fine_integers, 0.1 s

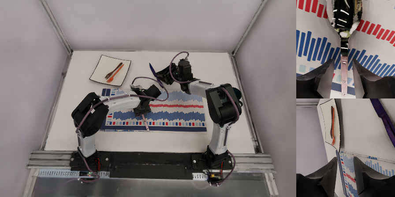R 462 -41 108, 66 61 -43, -16 -45 -88, 28. L 257 53 22, 31 13 -94, 36 -93 -1, 30. Camera -168 5 942, 49 1 -87, 2 -100 0
46196,-4133,10838,-19869,6204,-6541,2807,25654,5301,2156,-29765,-5480,-5113,2994

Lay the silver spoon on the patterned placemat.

46180,-4121,10838,-19851,6186,-6546,2770,25658,5296,2156,-29757,-5488,-5105,2559
